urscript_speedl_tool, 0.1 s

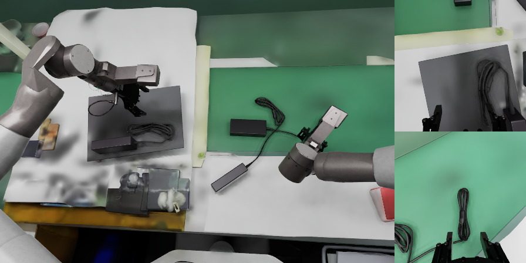R 319 789 270, 47 71 53, 74 0 -67, 45. L -229 633 346, 31 95 8, -7 11 -99, 69. Camera 832, -9 93 35, 100 10 0

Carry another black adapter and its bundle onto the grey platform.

speedl(in_tool([0.000, 0.000, 0.000, 0.00, 0.00, 0.00]), a=5) # right
rq_move(87) # right
speedl(in_tool([0.237, -0.094, 0.255, -0.01, 0.07, 0.26]), a=5) # left
rq_move(1) # left
